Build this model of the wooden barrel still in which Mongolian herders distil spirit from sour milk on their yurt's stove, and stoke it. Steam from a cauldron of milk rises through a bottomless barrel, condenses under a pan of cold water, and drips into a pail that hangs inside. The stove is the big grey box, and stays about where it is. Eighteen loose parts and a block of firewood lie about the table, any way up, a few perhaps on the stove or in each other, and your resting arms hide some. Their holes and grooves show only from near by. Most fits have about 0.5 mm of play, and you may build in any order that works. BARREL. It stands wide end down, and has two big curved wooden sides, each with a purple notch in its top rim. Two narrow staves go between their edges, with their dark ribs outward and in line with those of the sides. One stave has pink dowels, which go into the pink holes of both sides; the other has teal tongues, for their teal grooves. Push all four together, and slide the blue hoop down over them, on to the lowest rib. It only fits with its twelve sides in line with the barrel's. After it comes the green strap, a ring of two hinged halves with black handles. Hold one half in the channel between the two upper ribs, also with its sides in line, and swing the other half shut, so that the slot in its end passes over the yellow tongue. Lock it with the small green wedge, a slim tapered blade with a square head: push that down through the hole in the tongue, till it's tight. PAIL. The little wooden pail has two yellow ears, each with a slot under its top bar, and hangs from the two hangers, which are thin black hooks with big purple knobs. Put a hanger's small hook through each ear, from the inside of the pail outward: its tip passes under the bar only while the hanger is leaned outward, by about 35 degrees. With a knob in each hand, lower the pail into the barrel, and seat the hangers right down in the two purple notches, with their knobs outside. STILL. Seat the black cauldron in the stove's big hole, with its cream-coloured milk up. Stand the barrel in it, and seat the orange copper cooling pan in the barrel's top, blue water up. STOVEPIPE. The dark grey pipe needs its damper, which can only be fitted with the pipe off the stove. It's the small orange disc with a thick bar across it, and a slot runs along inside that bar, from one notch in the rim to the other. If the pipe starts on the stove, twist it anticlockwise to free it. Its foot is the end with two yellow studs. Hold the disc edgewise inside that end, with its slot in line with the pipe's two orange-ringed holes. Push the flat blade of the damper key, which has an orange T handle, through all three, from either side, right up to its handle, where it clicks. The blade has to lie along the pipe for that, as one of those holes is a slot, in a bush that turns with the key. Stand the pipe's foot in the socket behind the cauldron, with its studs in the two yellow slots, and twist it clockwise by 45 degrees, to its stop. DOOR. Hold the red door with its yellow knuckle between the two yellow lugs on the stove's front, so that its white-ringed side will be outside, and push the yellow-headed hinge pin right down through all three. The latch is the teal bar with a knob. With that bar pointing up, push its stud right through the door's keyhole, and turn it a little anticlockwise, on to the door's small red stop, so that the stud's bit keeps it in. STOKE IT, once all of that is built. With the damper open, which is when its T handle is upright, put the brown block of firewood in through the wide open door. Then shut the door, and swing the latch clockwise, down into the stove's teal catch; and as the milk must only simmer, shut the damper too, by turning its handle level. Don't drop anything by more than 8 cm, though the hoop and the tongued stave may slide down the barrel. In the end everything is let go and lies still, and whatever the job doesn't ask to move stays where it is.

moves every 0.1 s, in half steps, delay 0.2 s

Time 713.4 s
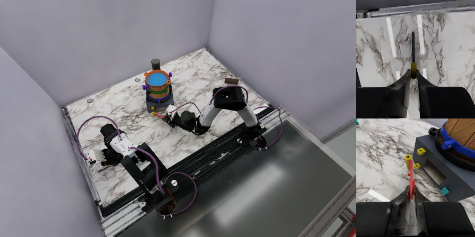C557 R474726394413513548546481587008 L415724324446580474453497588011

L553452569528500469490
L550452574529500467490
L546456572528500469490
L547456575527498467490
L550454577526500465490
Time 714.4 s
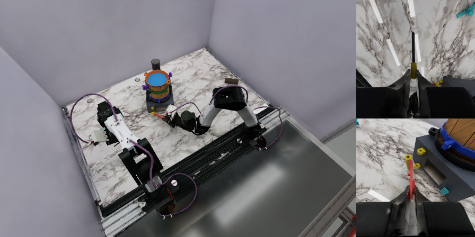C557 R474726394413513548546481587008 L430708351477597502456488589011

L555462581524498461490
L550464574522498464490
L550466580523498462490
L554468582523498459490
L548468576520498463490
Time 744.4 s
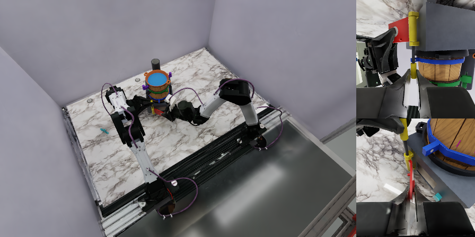C557 R474725401414526544545500589008 L460708405570563534457499590012

L502522501
L502526501
L502530501
L502534501
L502536501
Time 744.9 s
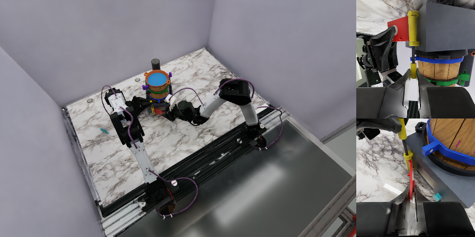C557 R474725401414526544545500589008 L460708405572559536456499590012

L502540501495502504490
L502544501495502504490
L502548501494502505490
L502550501494502505490
L502550501494502505490
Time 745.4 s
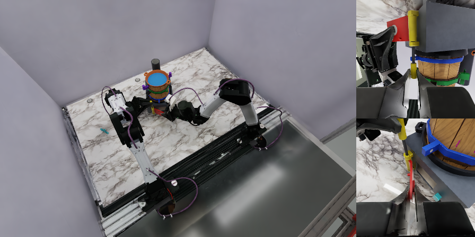C557 R474725401414526544545500589008 L460708405573558537456498590012

L502550501492502507490
L500548503492502507490
L500548503492502507490
L502548501492502507490
L502548501492502507490
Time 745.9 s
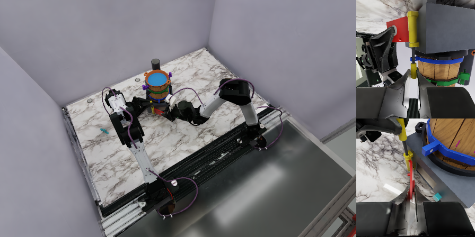C557 R474725401414526544545500589008 L460708405573557538456498590012

L499546502492502507490
L499544502491502508490
L500542500491502508490
L500538500492502507490
L498528499494500505490
L497506498
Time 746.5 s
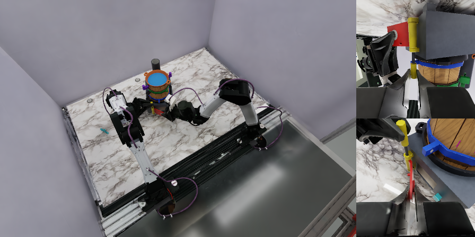C557 R473725401414526544545500589008 L460712405573559536456498590012

L497502498
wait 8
R501498498 L497500498
L496500499
R504500498 L494502498
R504500498 L494502498
R504500498 L492502497
R504498498 L492504497
R504500498 L492504497
R504500498 L494504498
R504500498 L494504498
R504500498 L494502498
R504500498 L494502498
L497502498
L497502498
hold
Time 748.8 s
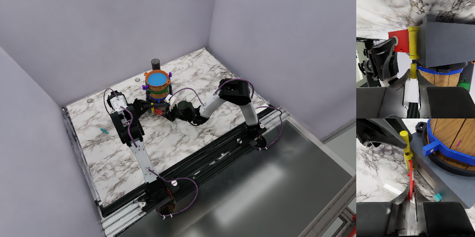C557 R473726401414526544545500589008 L460714405572560535457499590012

hold
L498496499
L500490500501500498490
L503486500
L503480500
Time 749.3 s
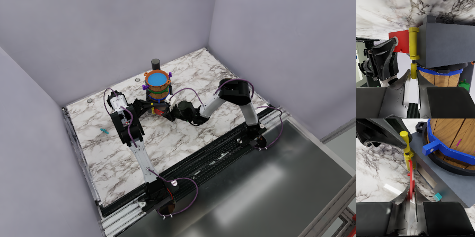C557 R474726401414525544545500589008 L460714405572560535457499590012

L503480500502500497514
L503482500502500497508
L503480500504500495507
L510466507511500488500
L510460510515500486500
L512458511515500486500
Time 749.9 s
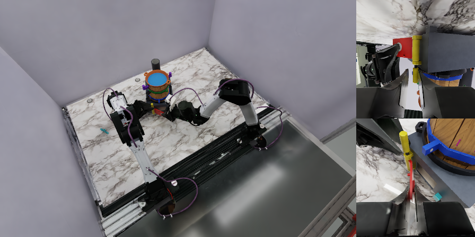C557 R474726401414525544545500589008 L459717404569566531457502590020

L512458511515500486500
L510458510513496490500
L510456510511494496500
L508456509507492500500
L507454510505490506500
L506454509503488510500
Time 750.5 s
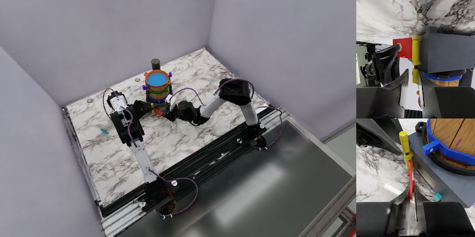C557 R474726401414525543545500589008 L459717404568566532456503590020

L504458508502488511500
L508466509502490507500
L510472510505494504500
L512476511507496500500
L510476510507498500500
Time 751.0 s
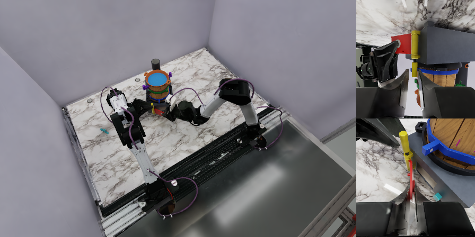C557 R474726401414525543545500589008 L458714404563571533451502587020

L512472511508498499500
L511472508508500499500
L508476506507500498500
L505486504
L503496502
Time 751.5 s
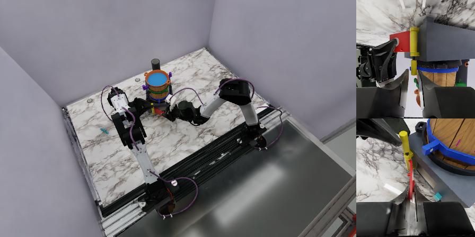C557 R474725401414525543545500589008 L459712405561571535450500587020

hold
hold
hold
hold
L500504500
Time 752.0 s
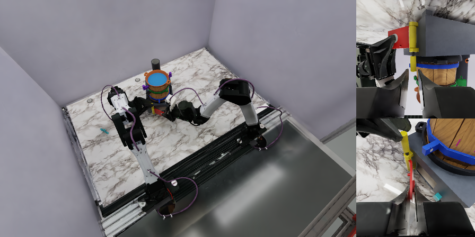C557 R474725401414525543545500589008 L460711405561570536450499586020

L500506500
L498506499
L500510500
L501514498
L503518500
L503520500
L503518500500500500480
L502514501500500500480
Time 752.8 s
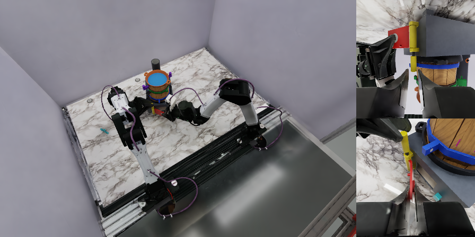C557 R474725401414525543545500589008 L460711405562570536450499586020

L503512500500500500489
L503512500500500500489
L503512500498500499489
L503512500
L503512500
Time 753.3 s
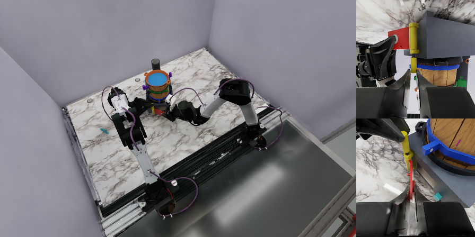C557 R474726401414526543545500589008 L460712405562569537450499586012

L501512498
L501510498
L501510498
L501510498
L501510498
L501510498
L501508498
L501508498
L501508498
L500508500
L500508500
L500508500
L500508500
L502506501
L502506501
L502506501
L500504500
hold
L500506500
L501508498
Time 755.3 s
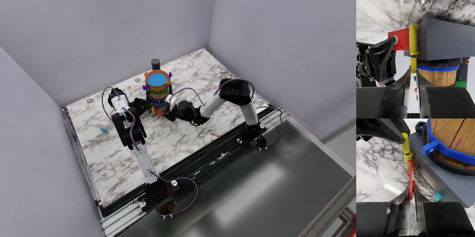C557 R474726401414526543545500589008 L460712405563569537450499586012

L501512498
L501514498
L501516498
L501520498
L501522498
L501524498
L501522498
L501522498
L501520498
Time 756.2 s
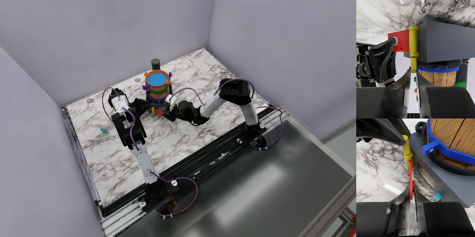C557 R474726401414526543545500589008 L460713405563568537449499586012

L501518498
L501518498
L501518498
L501516498
L501516498
L502518497
L501518498
L501518498
L501516498
L501516498
L501514498
L503510500500500500490
L503506500
L503502500502500497490
L503502500501500498515
L503502500501500498515
L503502500501500498513
L494484501505498496500
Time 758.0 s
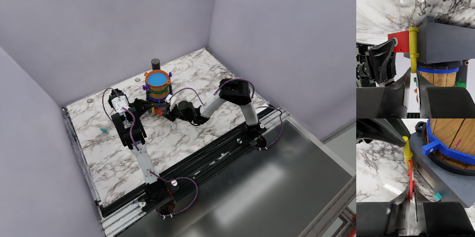C557 R474726401414526543545500589008 L460714405563568538449499586012

L483474500507496498500
L484476501507496498500
L487476500507496498500
L484472498506496499500
L484470495506498499500
L486466495
L492462494
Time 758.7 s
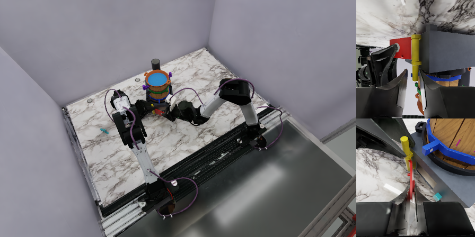C557 R474726401414526544545500589008 L461717405563569536450501587025

L492456494506502499500
L489452492507502500500
L474434485509502502500
L462416481510504503500
L470418487513504502500
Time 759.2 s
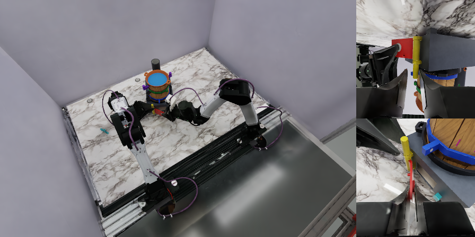C557 R474726401414526544545500589008 L458717403563569535448504586025

L483430492513506502500
L505452494509506502500
L511458498507506500500
L509458504510506500500
L508458503512506501500
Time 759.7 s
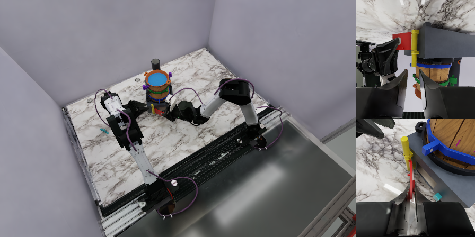C557 R474726401414526544545500589008 L453712400563569536447503585025

L506460505512506501500
L505468504509504502500
L505480504
L505492504
L504502501
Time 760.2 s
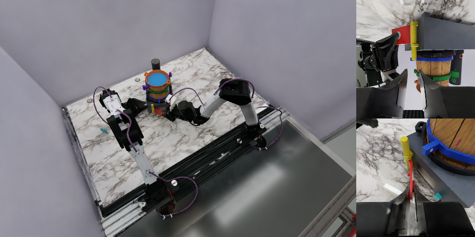C557 R474726401414526544545500589008 L453707401562568538449499586025

L504504501
L502504501
L502504501
L500506500
L499506502
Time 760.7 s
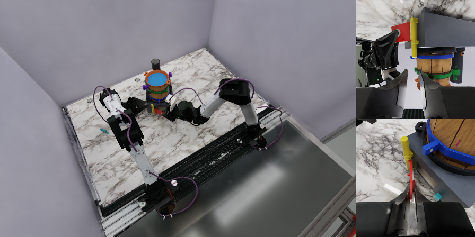C557 R474726401414526544545500589008 L453706401563568538450499586025

L499506502
L499504502
L499506502
L499504502
R500500500501500498514 L499504502
R500500500500500500505 L499504502
L499504502
R495492496 L499504502
R492490494499496504500 L499504502
R492490494499496504500 L499504502
R492490494499496504500 L499504502
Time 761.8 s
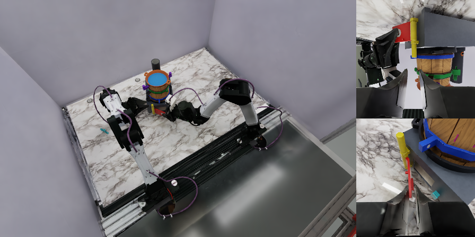C557 R475727402415528545547499588013 L453706401563568538450498586025

R498488493499496504500 L500504500
R503488490499496504500 L500504500
R508486489 L500504500
R514484488 L498504499
R523482482 L498504499
R532484477 L498504499
R536484472 L498504499
R533486472 L498504499
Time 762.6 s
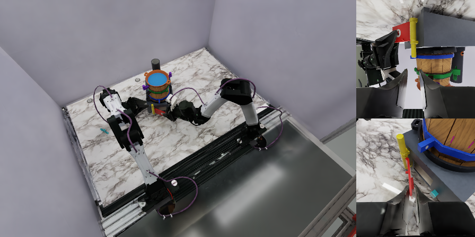C557 R476725402415527545547499588013 L453706401563568538450498586025

R531486475
R527488480
R526492482
R525492483
R525492483
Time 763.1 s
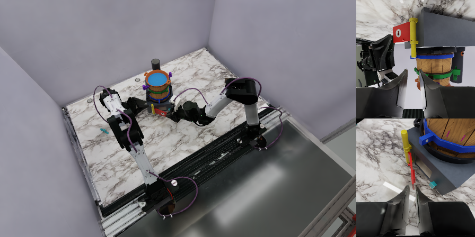C557 R481724399414527544545499589013 L453706401563568538450498586025

R524494485
R518494489
R514496491
R512498494
R512498494
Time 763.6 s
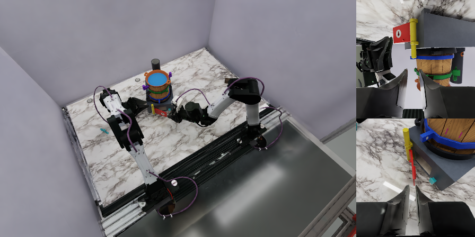C557 R483723397414527543545499589013 L453706401563568538450498586025

R512498494
R513498492
R510498493
R504496495
R500496497
hold
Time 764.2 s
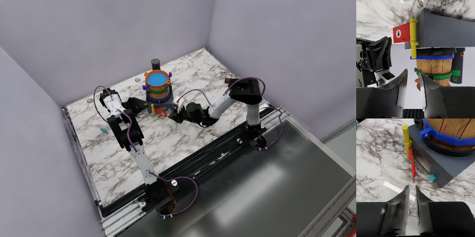C557 R485723396414527544545499589013 L453706401563568538450498586025

hold
hold
L475506487502500511512
L447512473503500522512
L438516469505502526508
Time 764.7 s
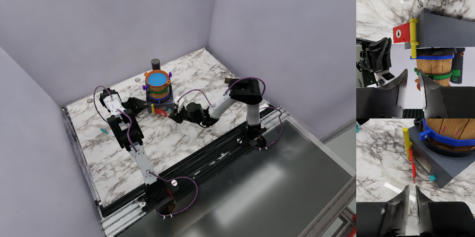C557 R485722396414526544546500589013 L453706401563568538450498586027

L418518459505502534500
L416516455504504538500
L427514458504506538500
L423510456503508540500
L419508455503508542500
